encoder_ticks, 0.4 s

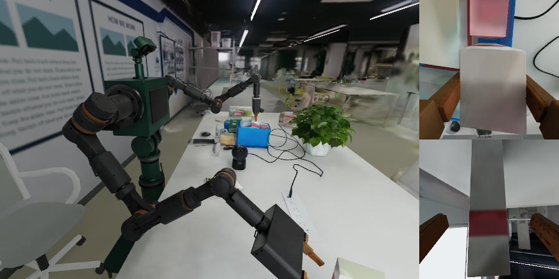R joints 132 -76 87 82 -4 -71 19, 630 -655 143, 77 -29 -58, 35 94 0, 71. L joints -152 -86 108 -64 -20 121 -15, 617 442 213, 4 0 -100, -4 -100 0, 46. Camera 429 -985 567, -9 94 -34, 100 10 0
3547,1182,3033,2984,2007,1236,2263,71,320,1070,3281,1319,1816,3419,1878,46

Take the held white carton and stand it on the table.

3547,1182,3033,2984,2007,1236,2263,72,319,1072,3269,1255,1814,3456,1868,39
